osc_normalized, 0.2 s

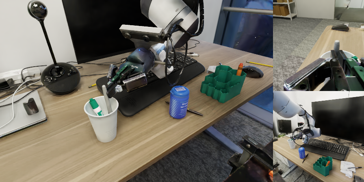R 598 353 143, -38 89 -24, 92 39 -2, 10. Camera 252 455 368, 75 -39 -54, -48 -87 -4

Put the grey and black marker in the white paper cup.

[-0.004, -0.004, -0.036, 0.000, 0.000, 0.000, 1.00]
